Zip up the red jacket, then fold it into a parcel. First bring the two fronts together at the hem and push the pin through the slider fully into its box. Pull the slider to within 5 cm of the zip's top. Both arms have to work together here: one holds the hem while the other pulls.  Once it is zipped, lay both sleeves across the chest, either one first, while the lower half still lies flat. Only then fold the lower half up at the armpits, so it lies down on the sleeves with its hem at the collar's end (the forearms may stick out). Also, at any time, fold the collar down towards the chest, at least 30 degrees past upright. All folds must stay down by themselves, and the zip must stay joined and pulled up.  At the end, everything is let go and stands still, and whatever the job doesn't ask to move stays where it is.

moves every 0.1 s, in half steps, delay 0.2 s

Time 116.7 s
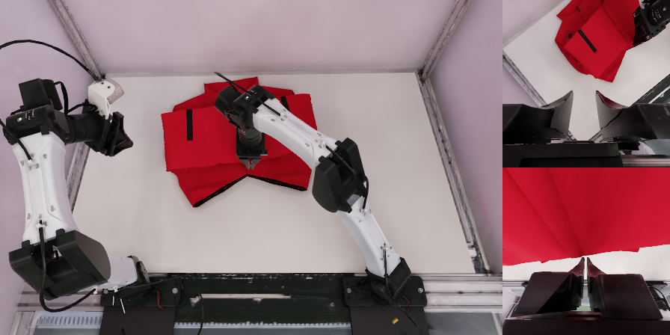C560 R496712376498598518600502500000 L421671372548566559579497439042

R507498504
R508498502
R506498501
R506498501
R504498500
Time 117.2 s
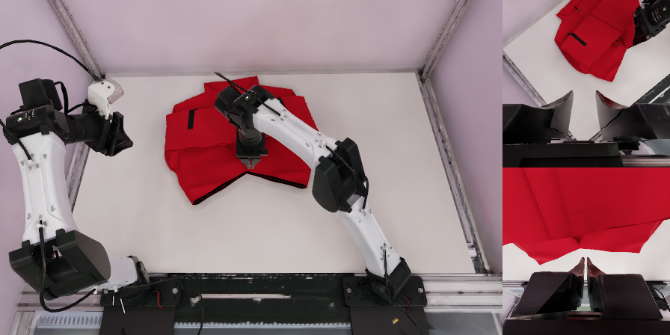C560 R496712376499598518600501500000 L421671372548566559579497439042

R504498500
R504498500
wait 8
R503496499509488491514
R505494503518476485508
R506492506524466477509
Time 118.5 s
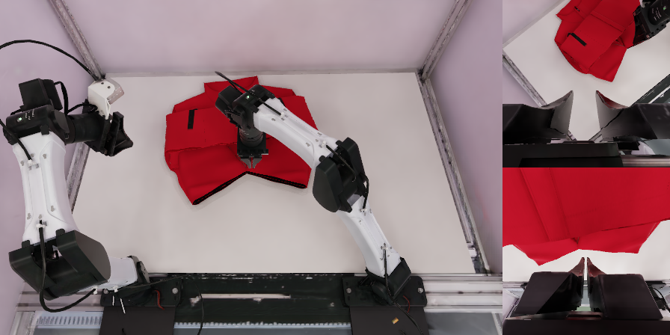C560 R497712377500598519600500500000 L421671372548566559579497439042

R502486508530460475500
R492478510536456476507
R491474511538454477505
R493472517539454478509
R492470523541454479506
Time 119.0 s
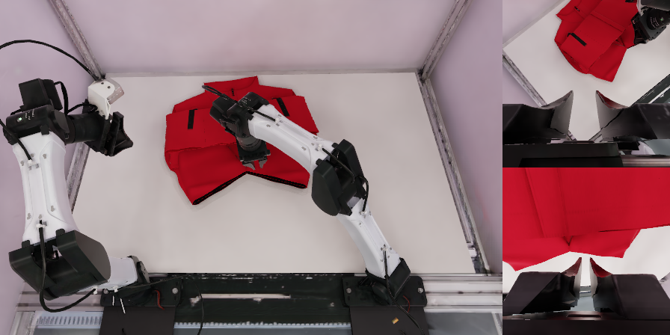C560 R500713377511594531596482521014 L421671372548566559579497439042

R492472527541456479509
R487474527542456478505
R485472528541456479509
R486472526542456478506
R484470525543454480509
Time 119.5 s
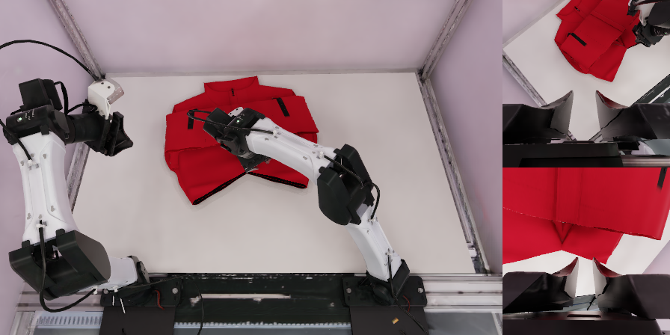C560 R503711378515585550583462541026 L421671372548566559579497439042

R483466527543454480505
R480464528544454483509
R475462529544456483506
R475462529544456483509
R473462528544456483505
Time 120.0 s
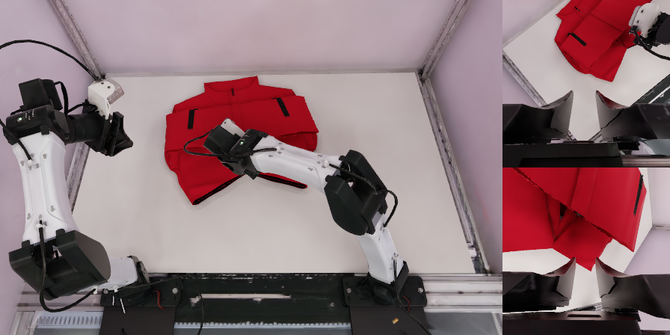C560 R505711380512573567561441553040 L421671372548566559579497439042

R472462526545456484509
R471458523545456484506
R469456524544456486509
R466454525544454486505
R464456524543454487505
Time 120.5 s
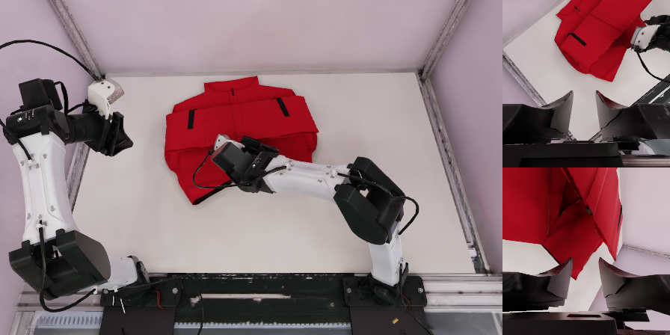C560 R507710382503560580533424555051 L421671372548566559579497439042

R465458522545454488500
R462460520545454488500
R458462518544454490500
R455462519542452491500
R454460518541450493500
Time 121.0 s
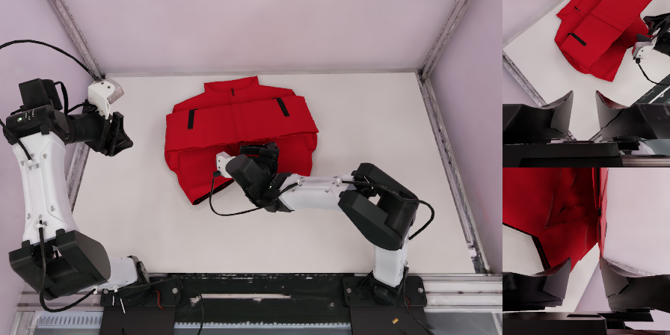C560 R508711384490545589504411546056 L421671372548566559579497439042

R457458515534462500500
R462460511526474507500
R466462511518484512500
R475472509513490514500
R481482506508492514500
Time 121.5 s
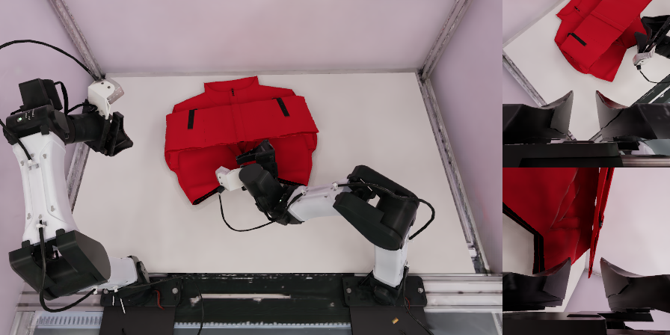C560 R504708385476534591488406532056 L421671372548566559579497439042

R484486505507494513500
R487490502505496512500
R490494501502496508500
R495498502502498505500
hold
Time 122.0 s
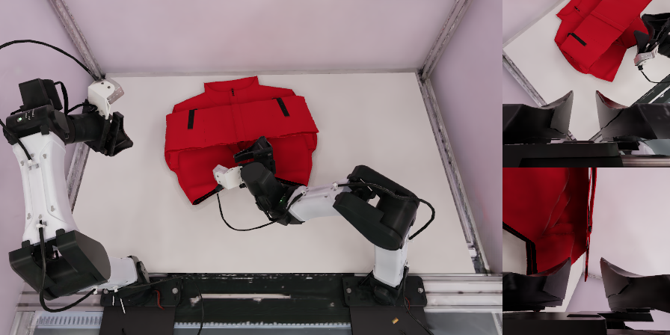C560 R502705386471530591492405529056 L421671372548566559579497439042

R500504500
R502506501
R503508499
R503508499
R501508498
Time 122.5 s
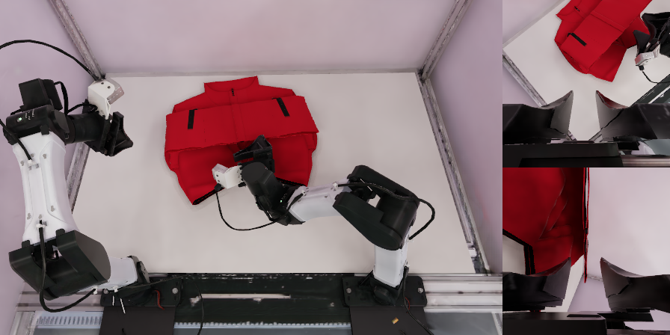C560 R501705386470529591493404528056 L421671372548566559579497439042

R500506500
R500506500
R500506500
R500504500
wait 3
R495506518
R490512535
R485514549
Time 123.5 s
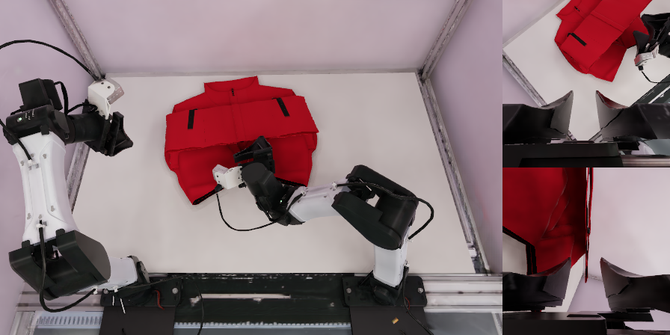C560 R501706386470530591492404529056 L421671372548566559579497439042

R476500553
R470484545505496507500
R471476532505496507500
R474478527506496506500
R478480527506496506500
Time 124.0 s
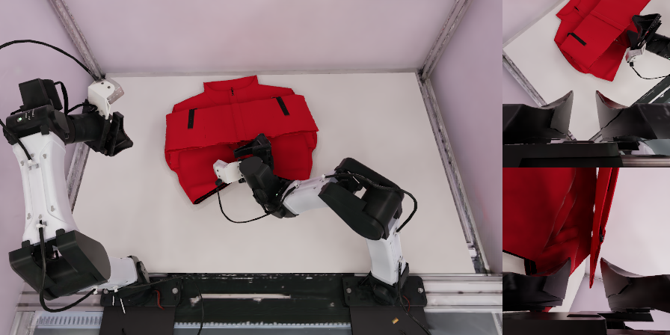C560 R501712393473533591491405531056 L421671372548566559579497439042

R477482529505496503500
R479482530505496503500
R477482529505496503500
R477482529505494503500
R479482522505494503500
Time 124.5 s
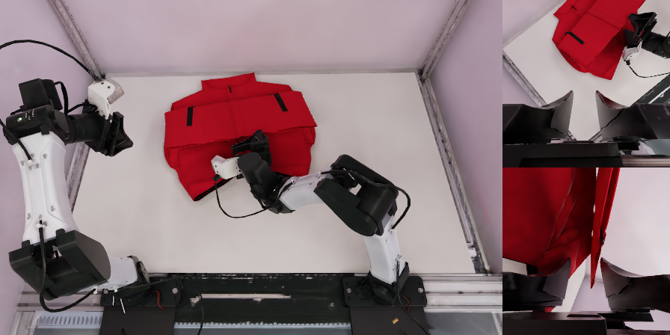C560 R500712396473532591492405531056 L421671372548566559579497439042

R481480517505494503500
R482478513505494503500
R482476513505494503500
R482476513505496503500
R483476511505496503460
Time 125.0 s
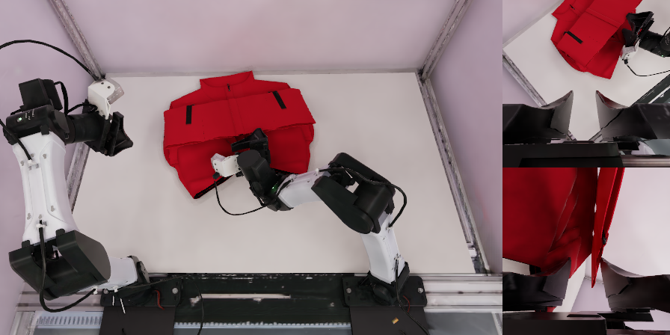C560 R499713398473532591492405531056 L421671372548566559579497439042

R485478510504496505460
R490486506504496502460
R498512495497496496482
R499516493495496497488
R500520491493498496492
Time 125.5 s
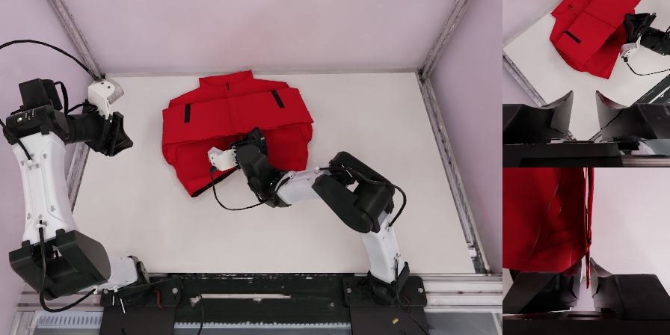C560 R497708400472526592495404526009 L421671372548566559579497439042

R500520491493498496492
R500520491493498496492
R502520492493498496492
R502520492493498496492
R504520493493498496492
R502520492493498496492
R504518493493498496492
R504518493493498496492
R503518495495498497492
R503518495
R505516496
R504516497
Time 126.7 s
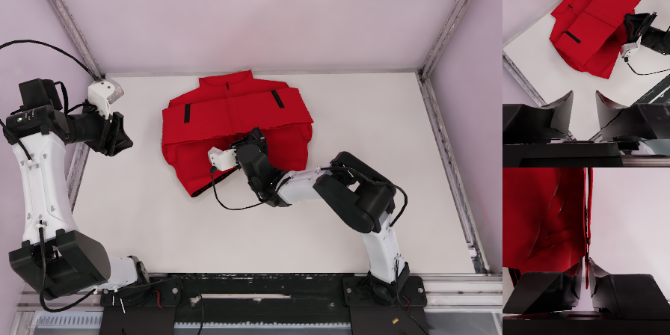C560 R497708400471527592494404527009 L421671372548566559579497439042

R504516497
R504516497
R504516497
R504516497
R502516496
R502516496
R504516497
R504516497
R503506499
R501494498
R502494496
R501496494
R502496488498504499492
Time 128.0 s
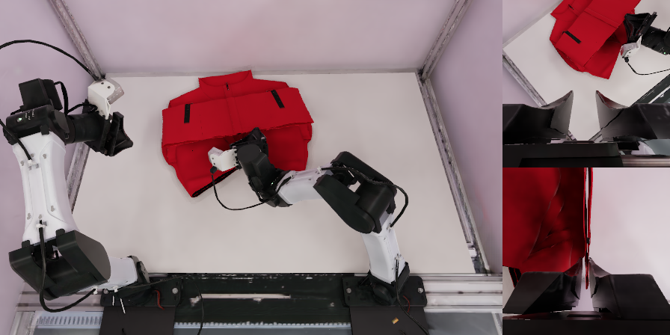C560 R497708400470528591494404527009 L421671372548566559579497439042

R502496480
R501496469500508500492
R503496458501508498492
R501496444501512498492
R502494435503512499492
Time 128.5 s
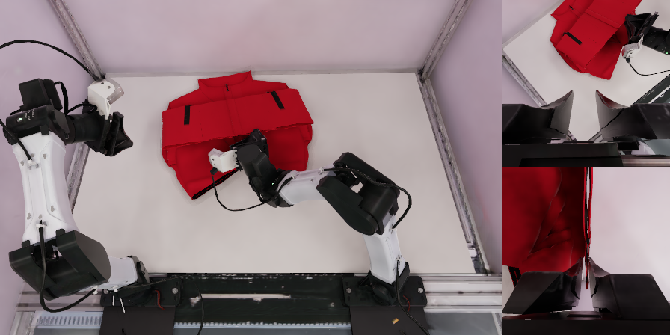C560 R497708398471529591494404529009 L421671372548566559579497439042

R504496427503514499492
R504494422503516499492
R506494419503516499492
R508494415503518499492
R511494414503518499492
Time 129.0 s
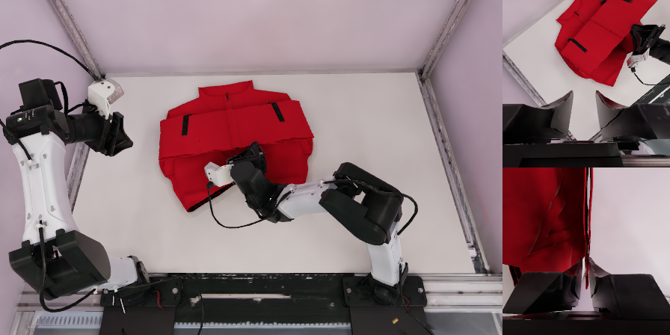C560 R496708385474530592494405529009 L421671372548566559579497439042

R512494413504520500492
R513492414504520500492
R513492414504520500492
R514492416504518500492
R513492418504518500492
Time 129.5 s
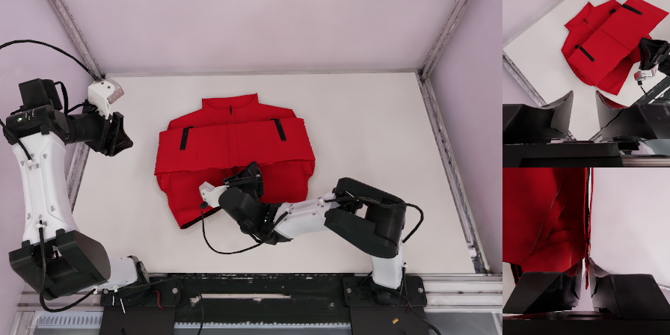C560 R496708369479530593496405530009 L421671372548566559579497439042

R512492445504516500492
R509490450504514500492
R505490455504512500492
R502490455504510500492
R498490458504508500492
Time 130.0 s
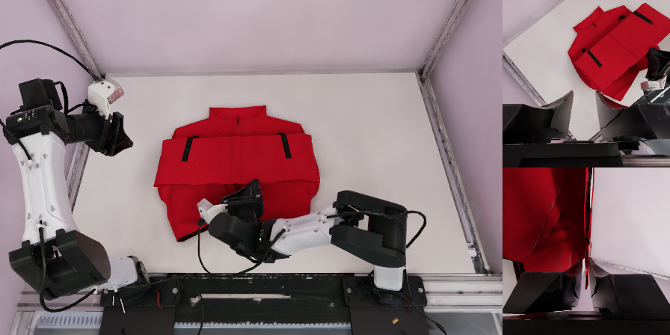C560 R497708357486530594498405530009 L421671372548566559579497439042

R495488463504506502492
R492488468
R489488474
R487488474
R486488476504502502492
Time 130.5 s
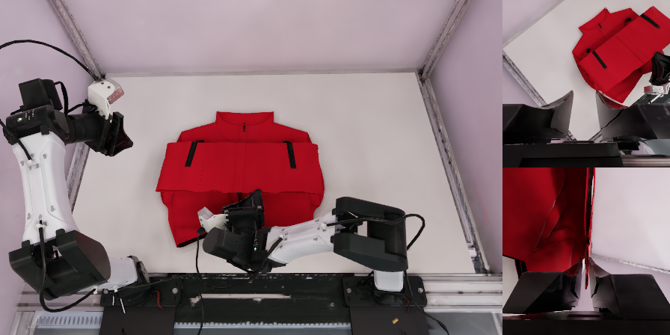C560 R499708351490530595498405530009 L421671372548566559579497439042

R483488477
R481488480
R479488484
R476488489
R475488491505498503492
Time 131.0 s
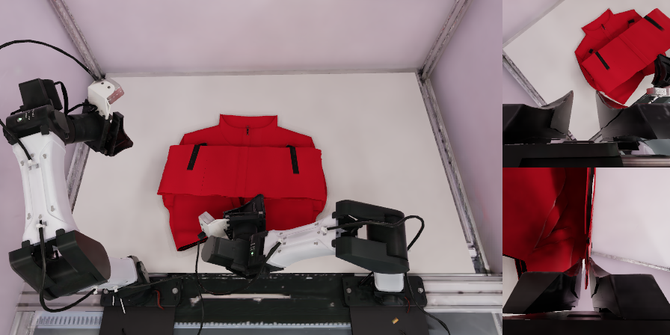C560 R500708348492530595499405530009 L421671372548566559579497439042

R475488495505498503492
R473488494505498503492
R473488494505498503492
R473488494505498503492
R477488496505498503492
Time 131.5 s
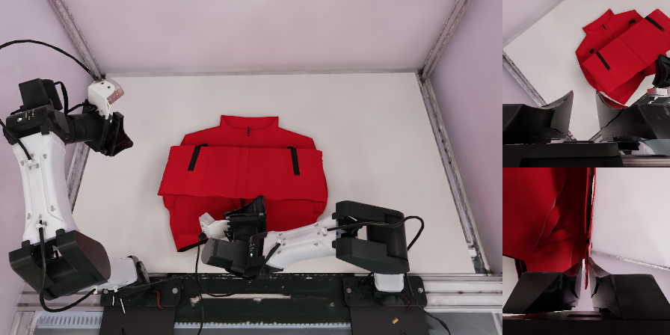C560 R500708347493530595499405530009 L421671372548566559579497439042

R479488497
R482488499
R487488499
R490490501
R493490501
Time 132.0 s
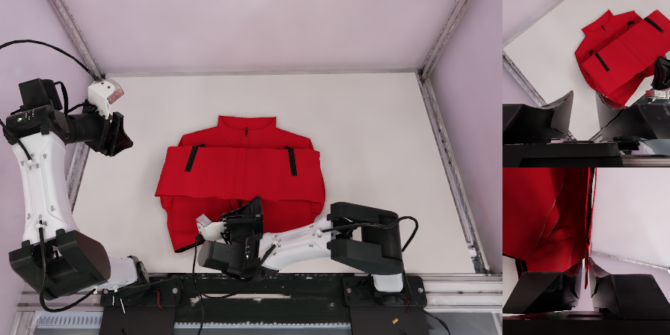C560 R498708347492530595498404530009 L421671372548566559579497439042

R496490503
R499492502
R499492502
R501492503
R501492503
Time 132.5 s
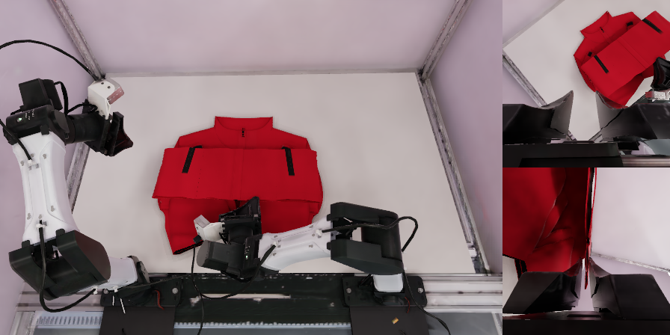C560 R497708346491530595497405530009 L421671372548566559579497439042

R502492501
R502492501
R502492501
R502492501
R502492501
R502492501
R502492501504502502522
R502492501504502502522
R502492501502502501520
R503492504
R503494504
R505496503
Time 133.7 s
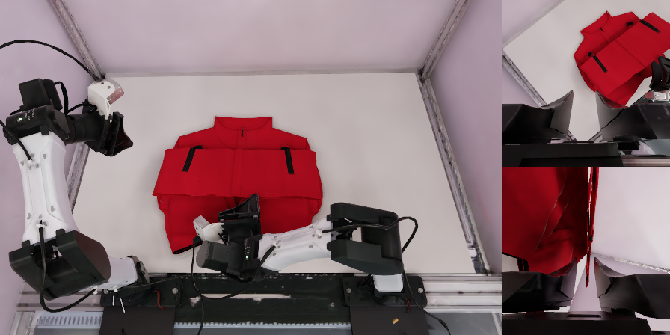C560 R496708346490530595498405530030 L421671372548566559579497439042

R505498503
R505498503
R505498503
R506494481
R509488459
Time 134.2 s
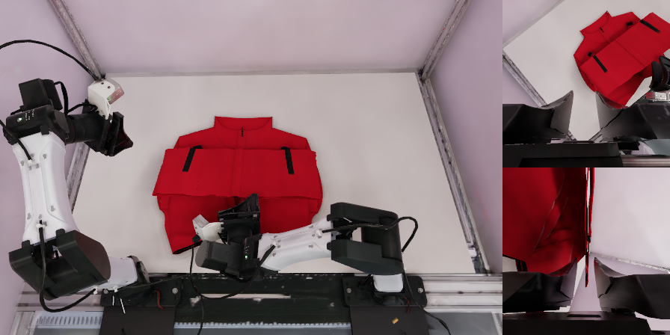C560 R496707346491529595499404529030 L421671372548566559579497439042

R508468448498502504500
R510454444493504508500
R516434468489512512500
R524418490486518517500
R526412503482520520500
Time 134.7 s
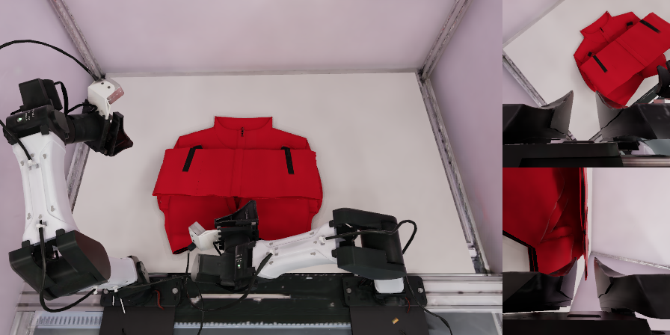C560 R495701339490531595504405531030 L421671372548566559579497439042

R532424517475522525500
R534438533468524528500
R538468546463526530495
R535488549462524532495
R529506548461522533492
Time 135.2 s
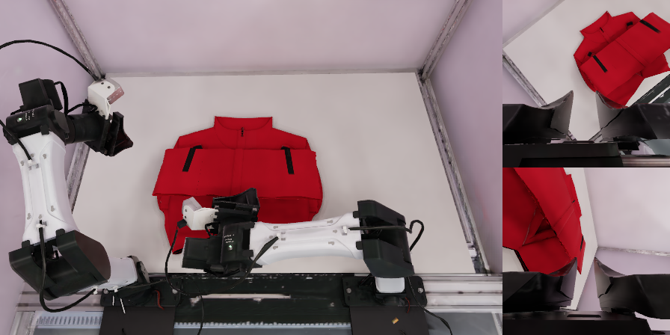C560 R495685341495537593525410536030 L421671372548566559579497439042

R522516547459522537500
R518516551460522540494
R515514552460522544500
R513512551461520545494
R507510550462518548500
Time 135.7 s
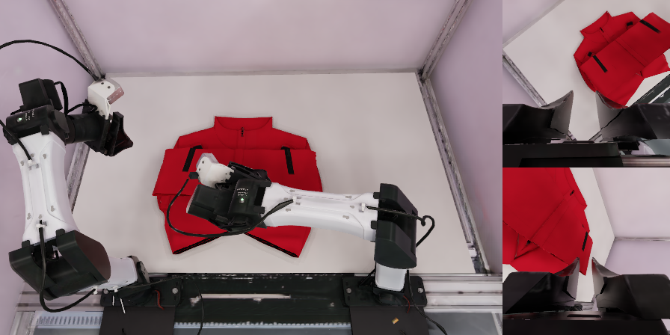C560 R502684355503554584553428545019 L421671372548566559579497439042

R500510541467516548494 L518514521495490502500
R491508536470514545500 L535528540491482504500
R486508529473512545500 L548540558488474505500
R481504517479506534500 L534532551491476504500
R482508520480506532500 L524532561492470507500
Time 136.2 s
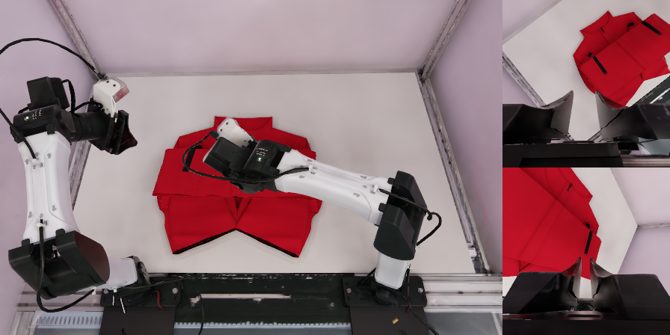C560 R506686365502568574573449545012 L427674375546568557581495441042

R482512524480506532500 L522538567489466508500
R486514533478510536500 L538548576486464508500
R485514528482506529500 L531538560490472506500
R480522532481506531500 L524532564492468507500
R474530536478506531500 L524526568495464509500
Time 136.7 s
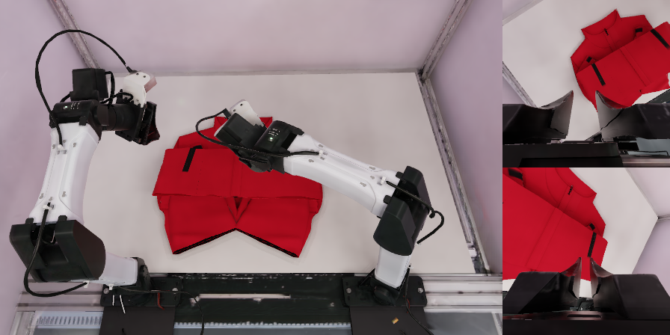C560 R508686371498574568584464541012 L436682384536575555588493452042

R475538546476508535500 L541528580495464509500
R476536539480506528500 L531516567499472506500
R474540538480506528495 L528512570501468507500
R468542537481506531495 L528508573501466507500
R467544548478508536500 L545512584500464509500
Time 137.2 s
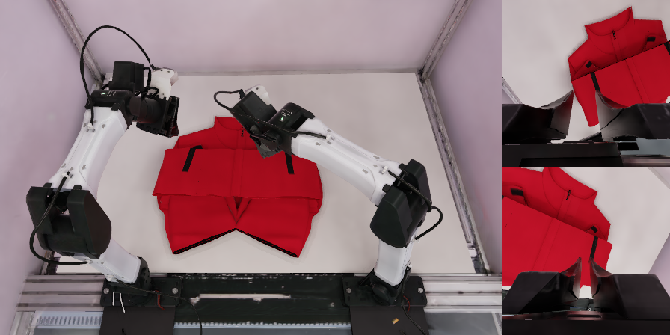C560 R510689378494579561591479536010 L442690392525582552594492467042

R473538540482506529500 L538512567501474507500
R472538542481506531500 L534520562498470508500
R469536540482506533500 L531518563498468508500
R468540549480508537500 L544520574495464509500
R472536542484506530500 L536520554495474509500
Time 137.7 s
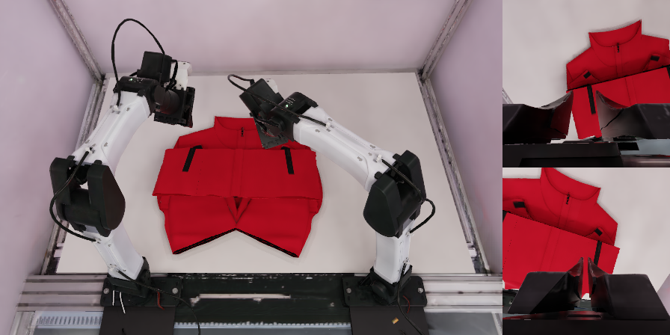C560 R509693384488583555595494530004 L450694403515585551598494481042

R472538542484506530500 L534532542492476510500
R468536542482506533500 L532536538492476510500
R468538551481508538500 L542538553495474509500
R474532543485506531500 L535532540498480508500
R478540540484506530496 L535544531498486508500
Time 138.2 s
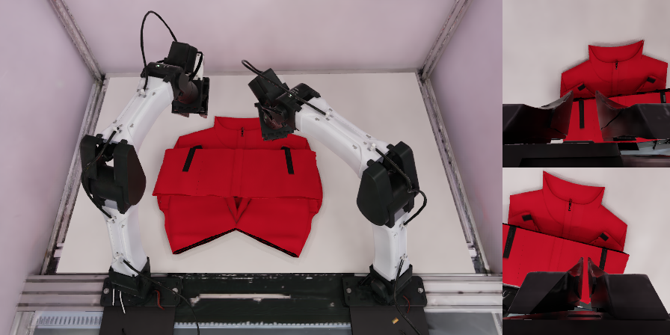C560 R509698392481585549597510520004 L459701414507587548600496493042

R471540536483504532500 L533546527499490506500
R470544543481506535500 L540546540503492506500
R474540538484504530500 L537540536504494505500
R478548531483500523500 L534536533506496506500
R474548522485496519500 L530524533509496505500
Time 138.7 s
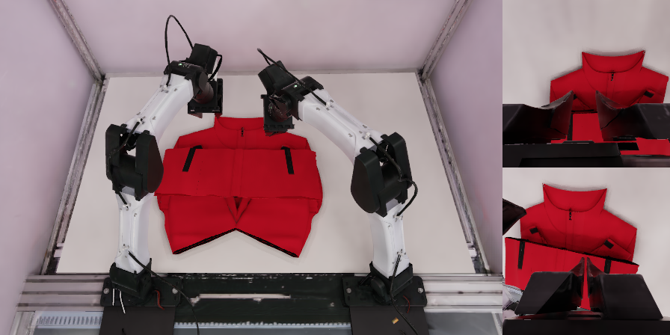C560 R509705399475587543597523510000 L466712418504590544600497497042

R472548519487494516500 L529516539511496504500
R477550517486494513500 L527514538511496504500
R482544515487494511500 L524516531511496504500
R482536515489494512500 L521512528510496503500
R486532508489494512500 L520508527510496503500
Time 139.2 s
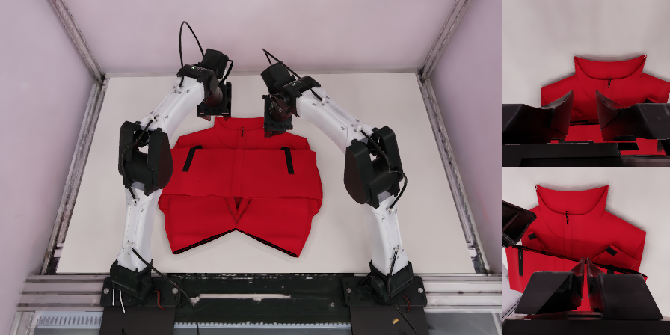C560 R507712402473589538596526507000 L470717421503590543600498497042

R487532507488494509500 L517508528510496503500
R488534505488494509500 L518510526509496505500
R488536505488494509500 L519510524509496505500
R492536498487494507500 L517504523509496505500
R492528498489494508500 L513500518509496505500
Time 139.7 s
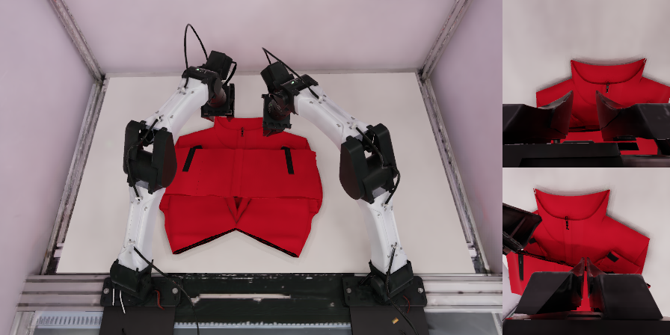C560 R507714405472589536596528506000 L472720423503590544600497498042

R492522498491494509500 L509496516509496505500
R493518496491494509500 L506496515509496505500
R493518496492494507500 L506496515509498505500
R493518496492494507500 L506496515509498505500
R493518496492494507500 L506496515507498504500
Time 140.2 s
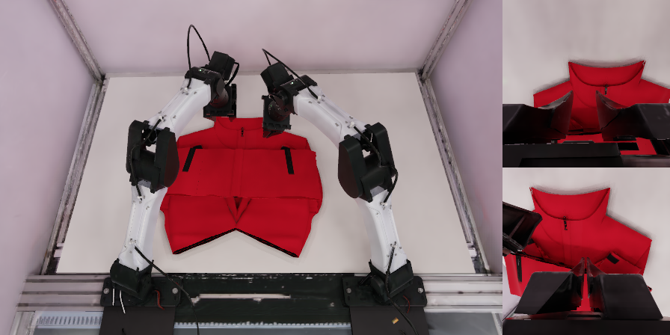C560 R507716405471589534596528506000 L473721423503590544600498498042

R493514496494494506500 L505496512505498503500
R495506497 L502498508
hold
hold
hold
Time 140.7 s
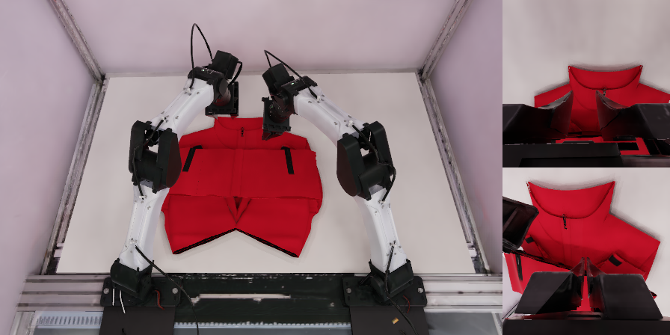C560 R506718404468590530595532506000 L474720425501588547600500499042

hold
L502518513
L505536528
R499518502 L507552541
R499534502 L505560541
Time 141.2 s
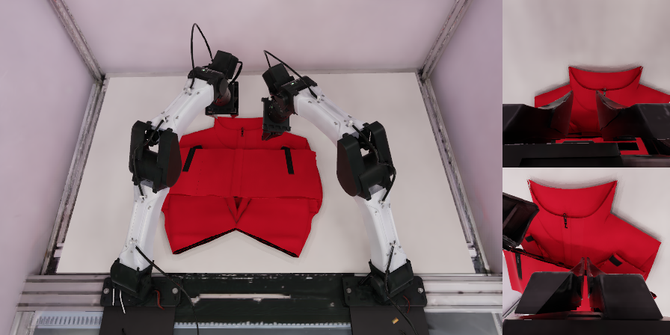C560 R506718404467590530594532507000 L475721427501588548600499499042

R498536499 L499542527
R499544497 L492518510
R498544499 L489498496
R498548499 L489490496
R500552496 L489498496
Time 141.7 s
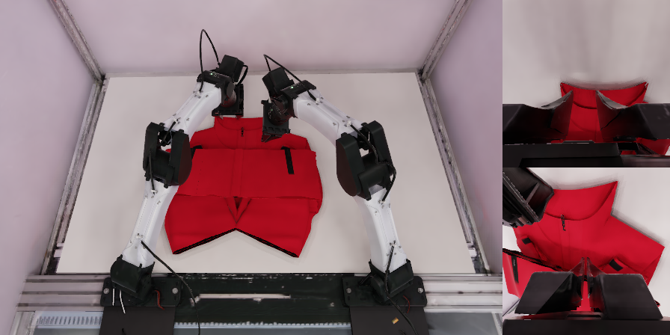C560 R506722405467589531594533508000 L477731433501588548600500499042

R499548497 L489506496
R498546495 L491512495
R499546493 L494516494
R500538491 L494514494
R502538492 L495514497
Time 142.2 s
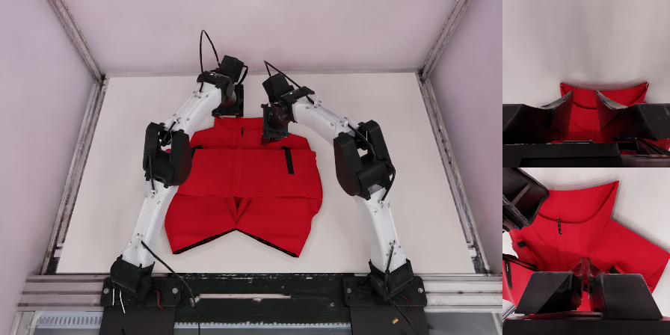C560 R505727405466588532594533508000 L477732433501588548600500499042

R502540492 L495514497
R501542489496500495500 L493516496
R501540489496500495500 L493512496
R501534489496500495500 L495506497
R503528490496500495500 L492504493
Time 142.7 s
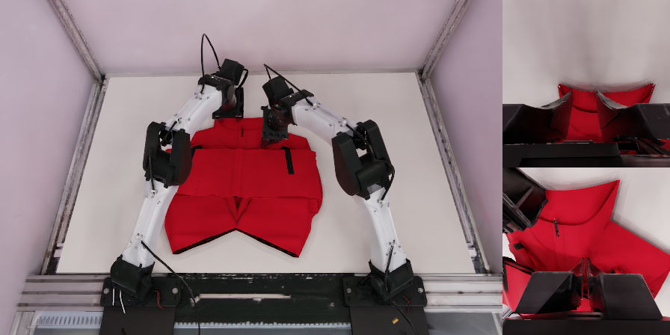C560 R505729405466588532594533508000 L477734433501588548600500499042

R503526490495500497500 L492506493
R504526489495500497500 L490504492
R502526488495500497500 L491504491
R502524488496500495500 L491504491497500501460
R502518492 L491504491496500500460
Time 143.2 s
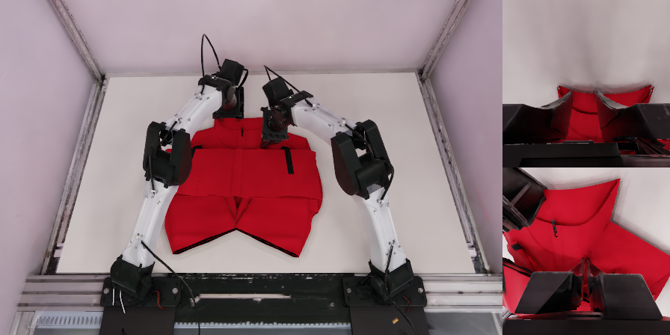C560 R505731405466588532594533508000 L477734433501587549600499499042

R504518493495502497500 L491506491495500502472
R505516491495502497500 L499504490496502500494
R504516493495502497500 L499504490496502500494
R505516491495502497500 L498504492495502502493
R505516491495502497500 L498504492
